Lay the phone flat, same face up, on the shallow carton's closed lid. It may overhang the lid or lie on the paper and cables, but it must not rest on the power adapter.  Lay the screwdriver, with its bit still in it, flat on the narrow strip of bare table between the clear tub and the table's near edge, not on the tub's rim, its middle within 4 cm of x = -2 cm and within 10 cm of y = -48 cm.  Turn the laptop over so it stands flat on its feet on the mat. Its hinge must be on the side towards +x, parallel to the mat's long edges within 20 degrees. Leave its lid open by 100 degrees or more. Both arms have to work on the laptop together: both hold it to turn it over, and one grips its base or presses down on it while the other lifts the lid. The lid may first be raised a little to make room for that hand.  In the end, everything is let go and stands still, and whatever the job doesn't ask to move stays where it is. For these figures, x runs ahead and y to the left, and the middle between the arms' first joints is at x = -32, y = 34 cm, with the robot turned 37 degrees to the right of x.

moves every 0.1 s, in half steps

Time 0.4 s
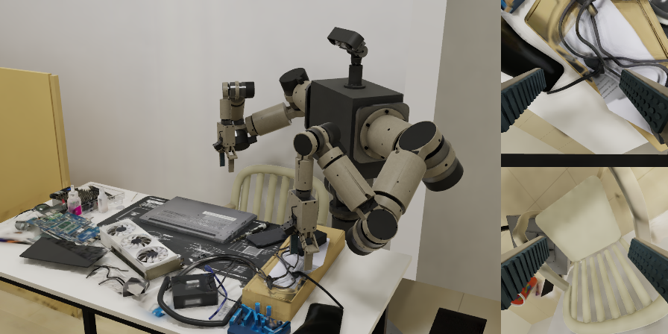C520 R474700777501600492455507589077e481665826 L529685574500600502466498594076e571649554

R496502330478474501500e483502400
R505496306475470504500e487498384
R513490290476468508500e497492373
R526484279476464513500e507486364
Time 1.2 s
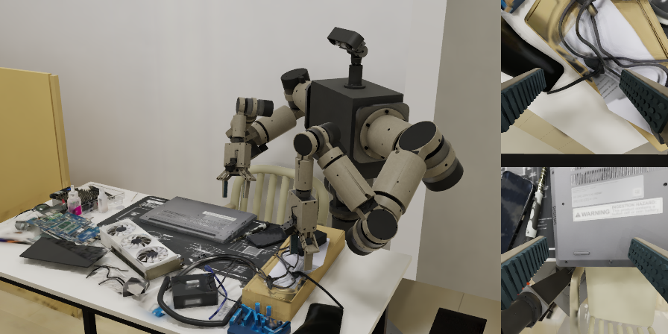C520 R485693693494590458416519551077e486660777 L529685574500600502466498594076e571649554

R570462349482468525500e548474409
R564464379485472524500e546476427
R551472414489480519500e536482449
R532484452494488511500e521488472
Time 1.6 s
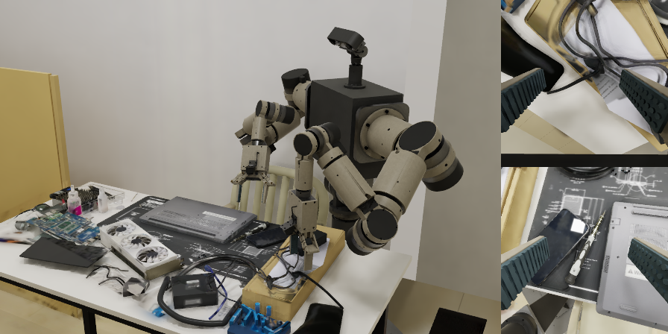C520 R498686666489583445405508531077e495655761 L529685574500600502466498594076e571649554

R513494483e509496488
hold
hold
hold
hold
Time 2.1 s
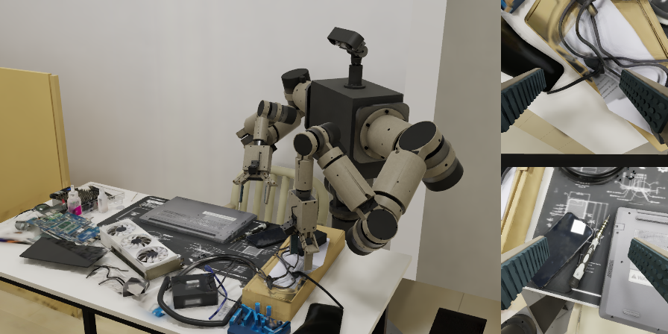C520 R499685664489583445405507530077e496655760 L529685574500600502466498594076e571649554

R499508502501510498460
R501518503501518496460
R505520504501518496460
R505520504499518496471
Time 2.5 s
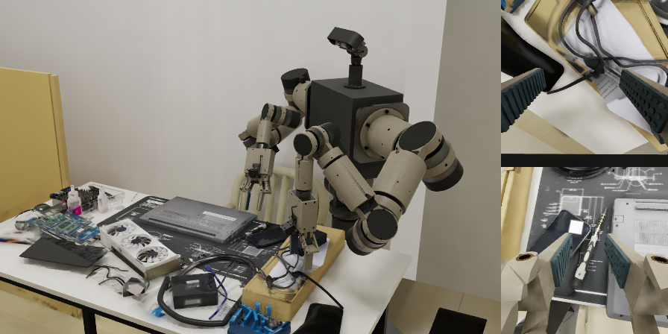C520 R499688665484583447409509541030e499657759 L529685574500600502466498594076e571649554

R504520501499520496486e524524492
R503520503501520496494e527520491
R505520504501518496500
R503520503501518496500
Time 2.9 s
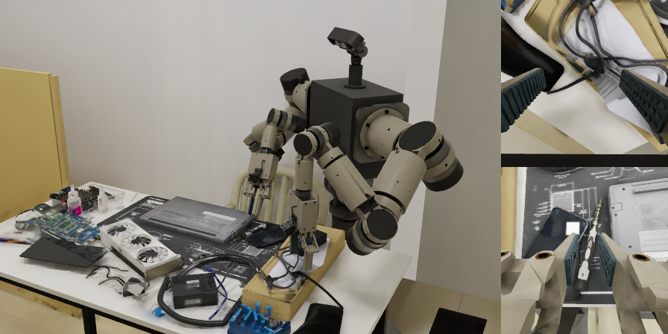C520 R500693666479584450417511554021e503661757 L529685574500600502466498594076e571649554

R503520503499520496500
R505520504499520497500
R505520504501518498500
R504520501501516496500
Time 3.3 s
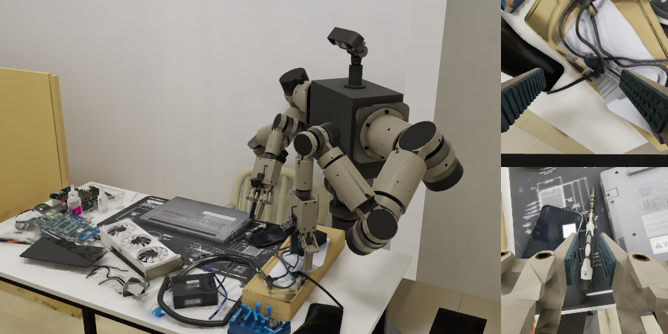C520 R500697666474584453426513566021e507663756 L529685574500600502466498594076e571649554

R502520501501510496500
R502520501501506498500
R502518501
R500518500
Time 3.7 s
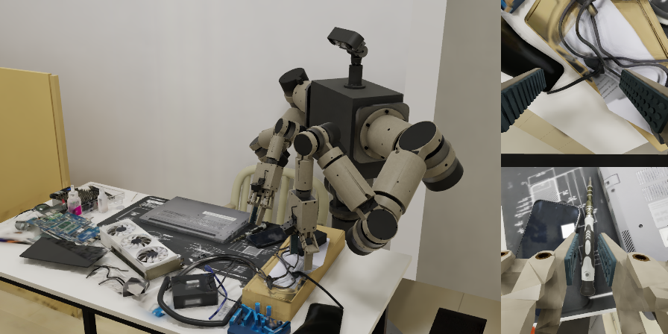C520 R501701666473585455429514569021e508665756 L529685574500600502466498594076e571649554

R499518502e490502509
R499518502e488502509
R497518501
R500518500
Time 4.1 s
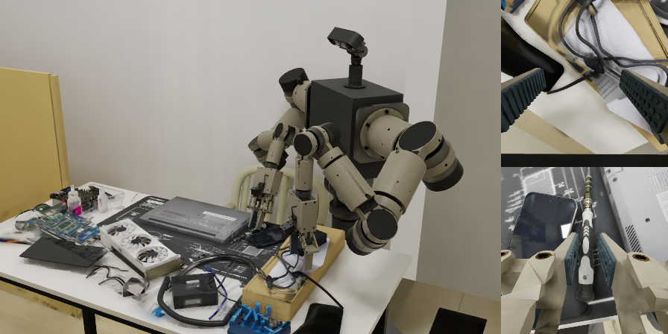C520 R501705667473585455429514569021e507666758 L529685574500600502466498594076e571649554

R500510500500500500486
R500504500500500500486
R500502500500500500492
R500500500500500500493
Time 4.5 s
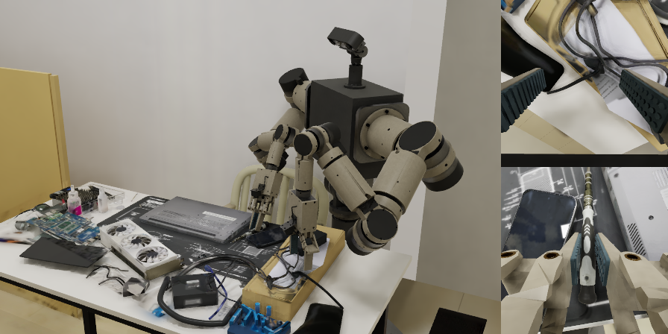C520 R501706667473585455428514568015e507666758 L529685574500600502466498594076e571649554

R500500500500500500493
R499500502500502500493
R495478502
R492456504497502501490
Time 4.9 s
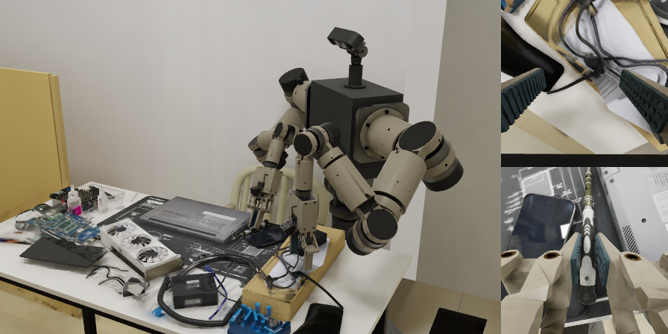C520 R500704667473585455429514569015e507665757 L529685574500600502466498594076e571649554

R479446511493504502490
R467444520493508502490
R454442528490512503490
R445442533487514506490
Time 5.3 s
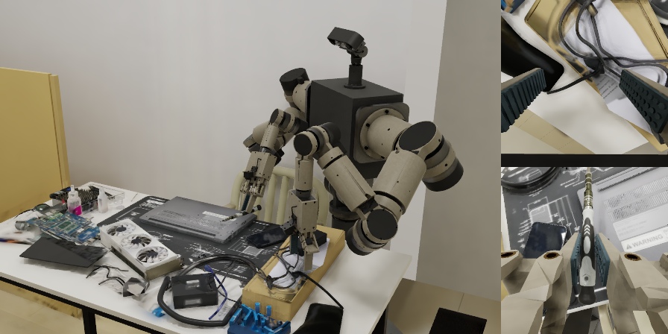C520 R492690672468581451433517573015e502663760 L529685574500600502466498594076e571649554

R438444537485514505490
R438442537485514505490
R437442539487516506490
R437442539487516506490
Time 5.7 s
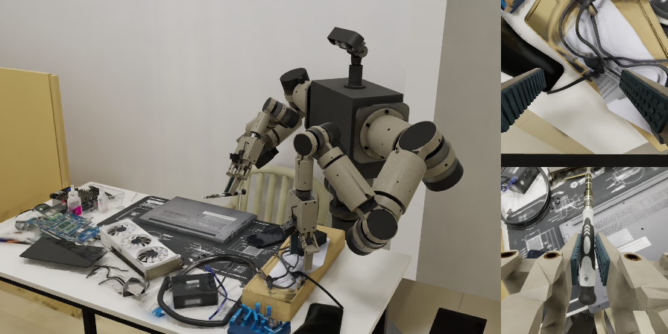C520 R479678680459574447441522578015e495662765 L529685574500600502466498594076e571649554

R435442538487516506490
R434440540487518506490
R436440540486518508490e489498513
R437442539486516508490e492502510
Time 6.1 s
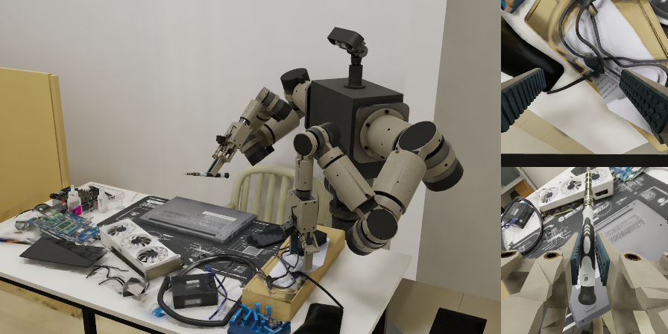C520 R465665689448566446450527582015e491661769 L529685574500600502466498594076e571649554

R439444537487516506490
R437442539487516506490
R464466523492510504490
R491492507
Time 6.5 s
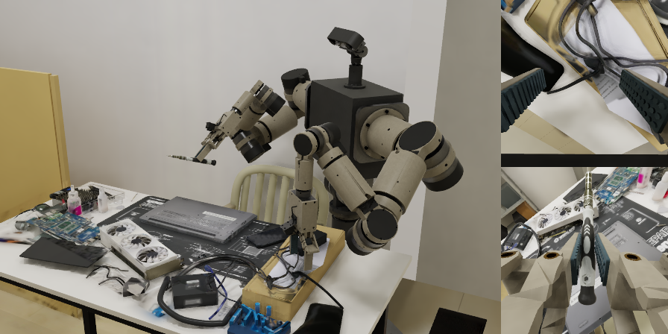C520 R455656694441561447456531584015e488659772 L529685574500600502466498594076e571649554

hold
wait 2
R493502502e499500502
R468508505499508497490e496500505
R436516513498520495490e495500509
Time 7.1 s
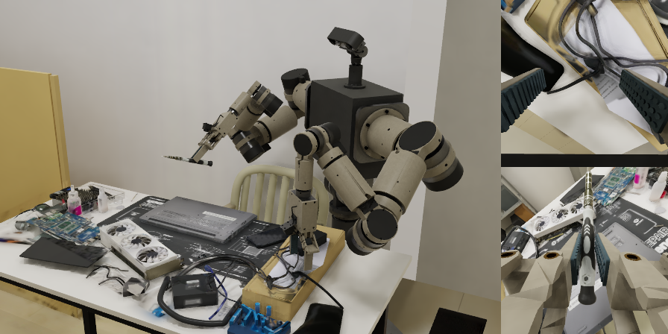C520 R450658695440561449461532586015e487659773 L529685574500600502466498594076e571649554

R408524524498528493490e494502511
R386534539498532493490e492504516
R369544556498536493490e490506522
R357556575501542492490e490504522
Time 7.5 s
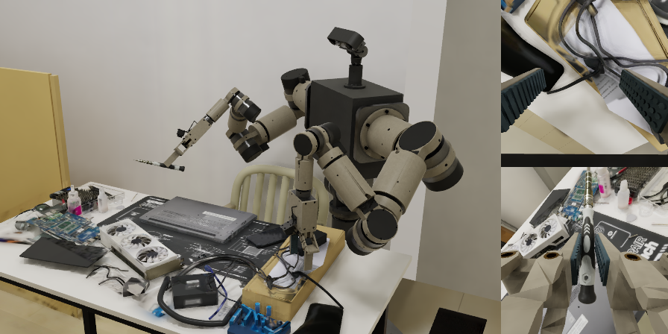C520 R424666705432564465486535593015e486660777 L529685574500600502466498594076e571649554

R355564594505544493490e490504522
R360568608506542496490e489506524
R372572623506540496490e490508526
R388576631508538496490e490508526
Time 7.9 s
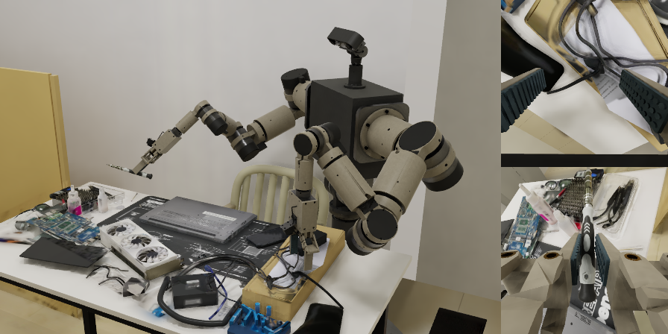C520 R398679726427567487513531594015e484661781 L529685574500600502466498594076e571649554

R406572629510534497490e494506523
R426564620510528497490e495504519
R447554604510522497490e496504518
R464542581507516498490e497504514
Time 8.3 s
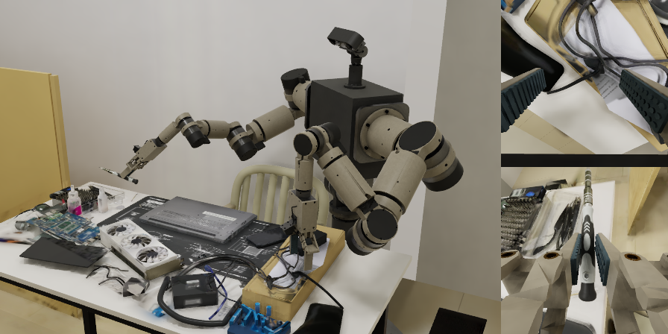C520 R381693751428569508533524591015e482662785 L529685574500600502466498594076e571649554

R481524546504510499490e499504508
R494510517e499500502
hold
hold
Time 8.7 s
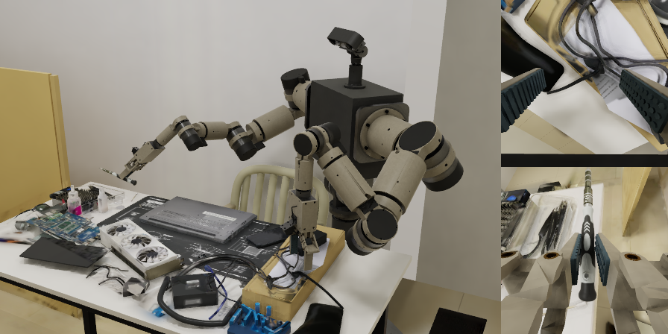C520 R378696757429569513537522590015e482662786 L529685574500600502466498594076e571649554

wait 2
R496506494
R494512487
R495514485
R494516487
